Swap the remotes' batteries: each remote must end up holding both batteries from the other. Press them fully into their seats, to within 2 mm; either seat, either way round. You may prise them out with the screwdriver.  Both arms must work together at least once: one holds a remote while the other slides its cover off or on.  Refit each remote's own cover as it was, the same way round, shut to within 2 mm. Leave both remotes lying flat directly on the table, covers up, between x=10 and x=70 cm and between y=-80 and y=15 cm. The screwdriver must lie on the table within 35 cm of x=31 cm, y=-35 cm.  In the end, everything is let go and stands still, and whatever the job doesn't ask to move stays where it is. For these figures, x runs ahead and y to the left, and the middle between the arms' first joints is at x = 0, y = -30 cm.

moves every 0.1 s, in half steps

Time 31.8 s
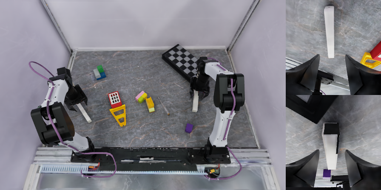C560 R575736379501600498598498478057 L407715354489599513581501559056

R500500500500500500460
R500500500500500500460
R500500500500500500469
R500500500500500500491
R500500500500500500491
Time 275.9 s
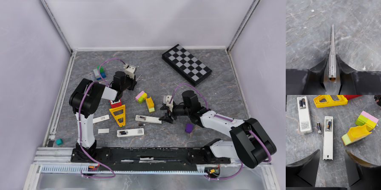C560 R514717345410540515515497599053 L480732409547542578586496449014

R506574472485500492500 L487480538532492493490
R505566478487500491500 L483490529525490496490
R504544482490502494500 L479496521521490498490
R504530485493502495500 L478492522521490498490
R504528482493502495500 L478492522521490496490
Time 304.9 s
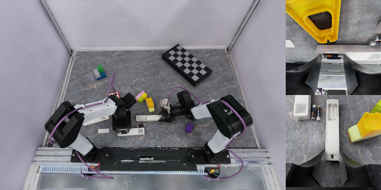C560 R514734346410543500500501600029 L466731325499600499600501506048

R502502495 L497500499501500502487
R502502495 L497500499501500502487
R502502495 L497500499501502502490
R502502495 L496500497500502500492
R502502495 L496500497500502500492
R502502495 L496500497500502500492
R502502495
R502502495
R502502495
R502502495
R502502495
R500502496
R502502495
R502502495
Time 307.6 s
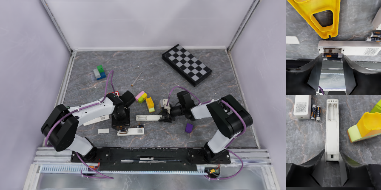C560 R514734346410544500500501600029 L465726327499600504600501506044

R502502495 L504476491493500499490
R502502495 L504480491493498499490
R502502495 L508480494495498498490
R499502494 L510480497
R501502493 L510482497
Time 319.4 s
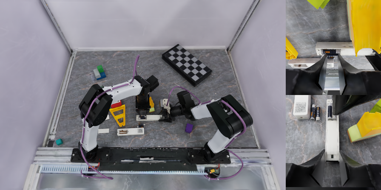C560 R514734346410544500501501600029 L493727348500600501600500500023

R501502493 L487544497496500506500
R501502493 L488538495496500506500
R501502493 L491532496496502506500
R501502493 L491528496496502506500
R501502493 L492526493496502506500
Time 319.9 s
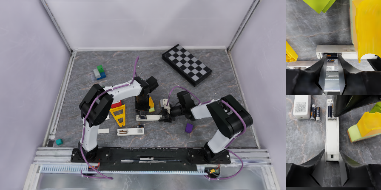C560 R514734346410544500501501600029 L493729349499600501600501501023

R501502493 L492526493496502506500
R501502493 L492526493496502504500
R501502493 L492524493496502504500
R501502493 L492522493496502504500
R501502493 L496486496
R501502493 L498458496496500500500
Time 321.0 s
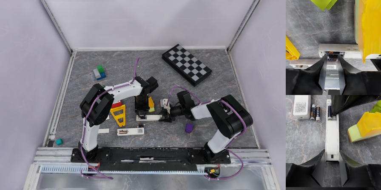C560 R514734346410544500501501600029 L491729348496600499600504500023

R501502493 L510482484502500495500
R501502493 L511482486504500494500
R499502494 L510482488504500494500
R501502493 L511480490504498494500
R501502493 L512478492504498494500
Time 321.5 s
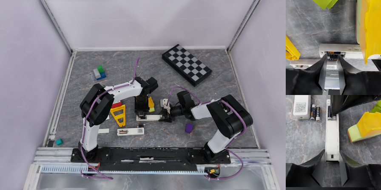C560 R514734346410544500501501600029 L491729347496600498600504500023

R501502493 L510486493504498494500
R501502493 L510494493504498494500
R501502493 L510502493504498494500
R501502493 L510508493
R501502493 L505514493501500497500
R501502493 L501516488500500500500
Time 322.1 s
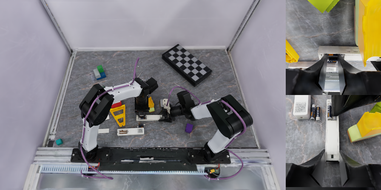C560 R514734346410544500501501600029 L491730348497600501600503500023

R501502493 L500514487
R501502493 L499514485
R499502494 L499514485
R501502493 L499514485
R501502493 L499514485
R501502493 L499514485
R501502493 L499512485
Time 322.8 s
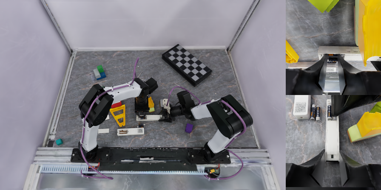C560 R514734346410544500501501600029 L491730348498600502600502500023

R501502493 L499512485
R499502494 L499514485
R501502493 L499512485
R501502493 L502486486496500500500
R501502493 L505458484
R499502494 L505460484
R499502494 L507462487
R501502493 L506466490
R501502493 L505468493
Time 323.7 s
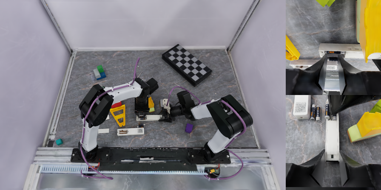C560 R514734346410544500501501600029 L491729347495600500600505499023

R501502493 L509470496499498494500
R499502494 L513470500500498491500
R499502494 L515472504502498490500
R501502493 L513474504503498492500
R501502493 L511482504502498495500
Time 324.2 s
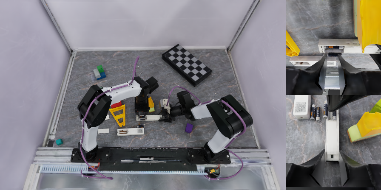C560 R514734346410544500501501600029 L492725346498600500600502500023

R501502493 L505494502
R501502493
R501502493 L499506498
R501502493 L497508499
R501502493 L498508501
R499502494 L498508501
R499502494 L498506501
R499502494 L498506501
R499502494 L498506501
R499502494 L498506501
R499502494 L499504494500500500533
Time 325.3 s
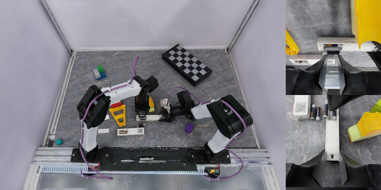C560 R514734346410544500501501600029 L492724346499600500600501501027

R500502496 L498504487500502500533
R500502496 L500502482500502500524
R500502496 L498500474
R500502496 L496500478
R500502496 L495498485
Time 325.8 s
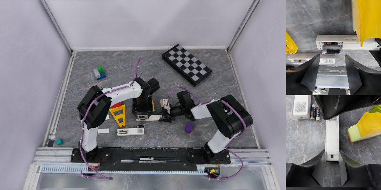C560 R514734346410544500501501600029 L492725344497600499600503499056

R500502496 L495494494
R500502496 L496492496
R500502496 L496492496
R500502496 L496492496
R500502496 L498502496
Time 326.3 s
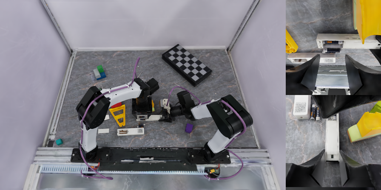C560 R514734346410544500501501600029 L492725343498600500600502500056

R499502494 L499510498503498496500
R500502496 L499516498
R500502496 L502518499
R500502496 L506516504
R500502496 L506518504500500500500
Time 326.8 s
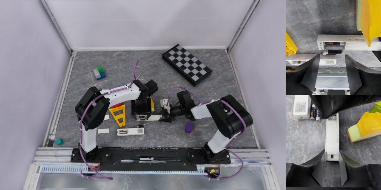C560 R514734346410544500501501600029 L491727343499600501600501501056

R500502496 L504520503
R500502496 L503518501
R500502496 L499518498
R500502496 L499516498496502504500
R500502496 L498516496496502504500
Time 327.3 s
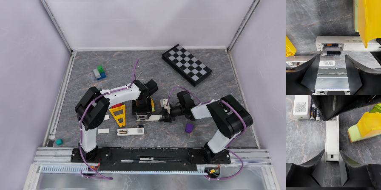C560 R514734346410544500501501600029 L492727343500600502600500501056

R500502496 L498516496496502504500
R500502496 L498516496496502504500
R500502496 L498516496496502504500
R500502496 L499514498
R500502496 L500510500
R500502496
R500502496 L506496504
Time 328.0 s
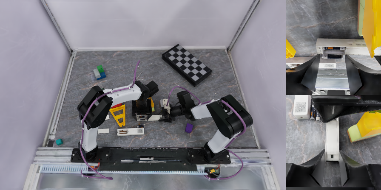C560 R514734346410544500501501600029 L492730343498600499600502500056

R500502496 L506494504
R500502496 L504494504
R500502496 L504494504
R500502496 L504494504
R500502496 L504496503
R500502496 L501496502
R500502496
R500502496
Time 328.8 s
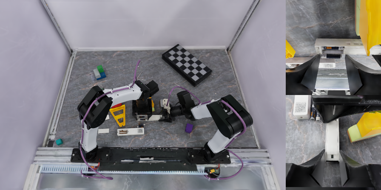C560 R514734346410544500501501600029 L492729343498600500600502500056

R500502496 L500498500500500500479
R500502496 L500498500500500500479
R500502496 L500498500500498500484
R500502496 L500498500500500500492
R499502494 L500500500500500500492
R500502496 L500498500500500500492
R500502496
R500502496
R500502496
R500502496
R500502496
R500502496
R500502496
R500502496
R500502496
R500502496
R500502496
R500502496
R500502496
R500502496 L499498503502498499490
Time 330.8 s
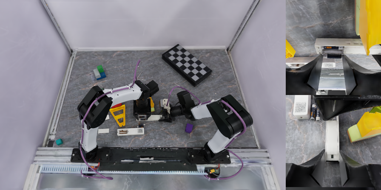C560 R514734346410544500501501600029 L492729343498600500600502500043

R500502496 L499494507
R500502496 L499496512504496498490
R500502496 L500496518504494498490
R500502496 L497498517504494498490
R500502496 L501498515
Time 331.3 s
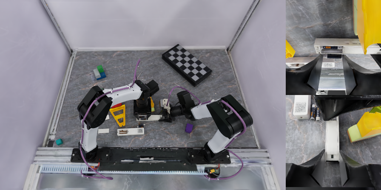C560 R514734346410544500500501600029 L493729343499600500600501500043

R500502496 L497500513
R500502496 L497504513
R500502496 L496508511500496500490
R500502496 L496510511
R500502496 L498514510499496503490
R500502496 L498514510
R500502496 L498514510
R500502496 L496514506
R500502496 L494516505
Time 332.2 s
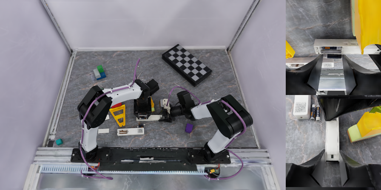C560 R514734346410544500500501600029 L493728344500600501600500500043

R500502496 L494516505
R500502496 L494514505
R500502496 L496508504
R500502496 L499506503
R500502496
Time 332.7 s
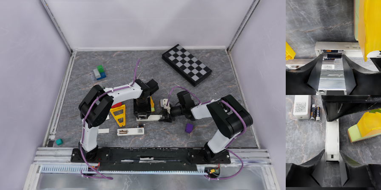C560 R514734346410544500500501600029 L492730345498600499600502502043

R500502496
R500502496
R500502496
R500502496
R500502496
R500502496
R500502496
R500502496
R500502496 L499500498500500500514
R500502496 L499500498500500500508
R500502496 L499500498500500500506
R500502496 L504500503
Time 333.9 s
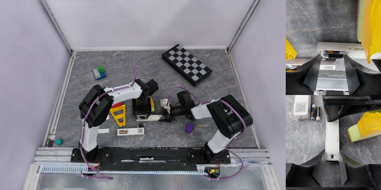C560 R514734346410544500500501600029 L491730345497600499600503503051

R500502496 L503500501
R500502496
R500502496
R500502496
R500502496
R500502496 L503492501501502497500
R500502496 L503486501502502495500
R500502496 L503478501504502494500
R500502496 L502472499505502493500
R500502496 L502472499505502493500
R500502496 L502474499505502493500
R500502496 L502474499505502493472
R500502496 L498476496504502494472
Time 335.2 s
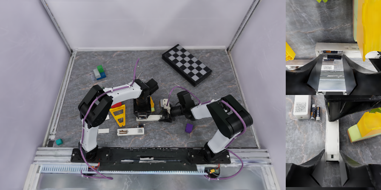C560 R514734346410544500500501600029 L493730346499600501600501503044

R500502496 L495478494501502497480
R500502496 L492478493501502497480
R500502496 L492480493502500499480
R500502496 L493486495
R500502496 L493494495
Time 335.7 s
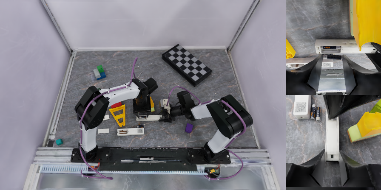C560 R514734346410544500500501600029 L493726346502600504600497503043

R500502496 L493502495
R500502496 L494506496
R500502496 L496506497
R500502496 L497506499
R500502496 L497506499
R500502496 L497506499
R500502496 L498504501
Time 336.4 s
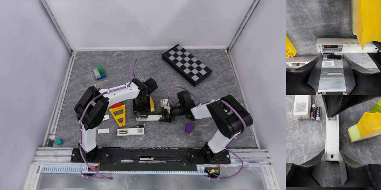C560 R514734346410544500500501600029 L492726345502600503600498503043

R500502496
R500502496
R500502496
R500502496
R500502496 L501510502496500502490
R500502496 L503518501496500504490
R500502496 L503526501494500505490
R500502496 L504528504494500505490
R500502496 L506516508
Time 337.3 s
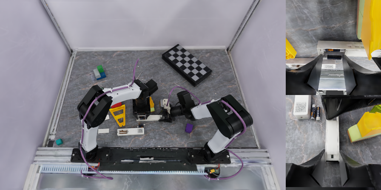C560 R514734346410544500500501600029 L491729344498600500600502503043

R500502496 L509508509
R500502496 L509506509
R500502496 L509506509
R500502496 L507506510
R500502496 L507506510
R500502496 L508506507502500499514
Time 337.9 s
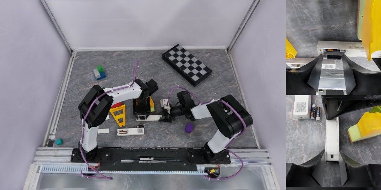C560 R514734346410544500500501600029 L491729344497600499600503503043

R500502496 L507506505502502499510
R500502496 L505506506502502499509
R500502496 L505502506
R500502496 L505502506
R500502496 L506502504
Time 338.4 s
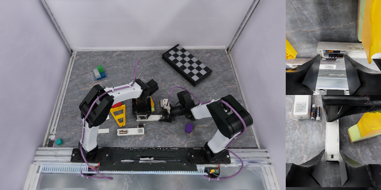C560 R514734346410544500500501600029 L491730345497600498600504502053

L506502504
R500502496 L506502504
L506500504
L504500504
L506492504
L505482502
L505472502503502496500
L504462500503504496500
L504462500503504496500
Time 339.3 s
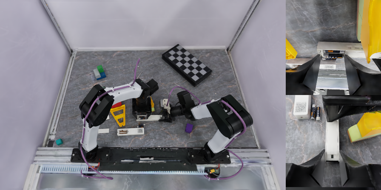C560 R514734346410544500500501600029 L492729345497600499600503501052

L504464500
L497470495
L492474488
L488474486
L488474486
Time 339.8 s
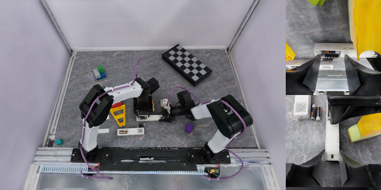C560 R514734346410544500500501600029 L493729347499600501600501501052

L488476486
L492476488
L495478494500502500470
L498482496501500497470
L500492500502500499478
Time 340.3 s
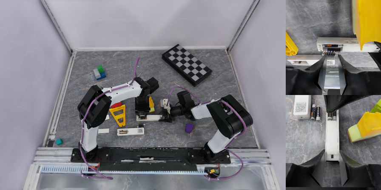C560 R514734346410544500500501600029 L492725345498600500600502500023

hold
L500506500
L500506500
L500506500
L500506500
L500506500
L500506500
L500506500
L500506500
L500506500
L500506500
L500504500
L499504498
L497504499
L497504499
L497504499
L497504499
L497510499
L497518499496500504500
L497524499494500505500
L497528499494500505500
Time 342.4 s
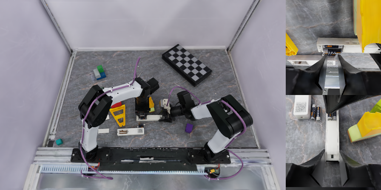C560 R514734346410544500500501600029 L492727345497600499600503500023

L499516503
L502504504
L503500505
L503500505
L500506504500498500500
L498512505499498503500
L498518505
L496524506498500505500
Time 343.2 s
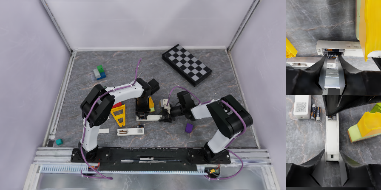C560 R514734346410544500500501600029 L492729345495600497600505500023

L496522506
L498516505
L496514504
L496514504
L496514504
L496514504
L497514504
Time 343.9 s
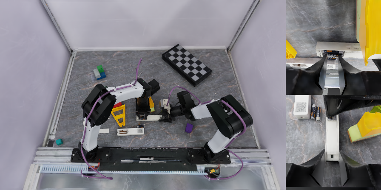C560 R514734346410544500500501600029 L492730345494600496600506500023

L496512502
L498498501502500499500
L498484501504500496500
L500470500505500493500
L502456499507500492500
L502456499507500492500
L503458501507500492500
L501460502507500492500
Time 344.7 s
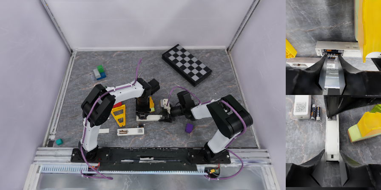C560 R514734346410544500500501600029 L492729345495600497600505500023

L500464500507500492500
L500464500507500492500
L500464500505500493500
L500468500505500493500
L496482497
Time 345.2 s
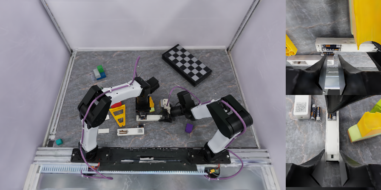C560 R514734346410544500500501600029 L493725346499600501600501500023

L496496496
L495504494
L496506496
L496506497
L496506497
L498506496
L499506498
L499504498
L498504501
L500504500
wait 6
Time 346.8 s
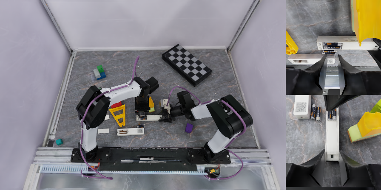C560 R514734346410544500500501600029 L492725345499600500600501500023

hold
hold
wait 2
L474494511496508497500
L445488519495518494500
L421482526492526493500
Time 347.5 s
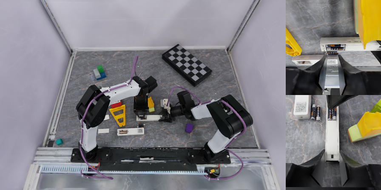C560 R514734346410544500500501600029 L488726347498600498600502496023

L429480520494522492500
L435468517496528487500
L435462512498534483500
L425462511496538479500
L435466508498530483500
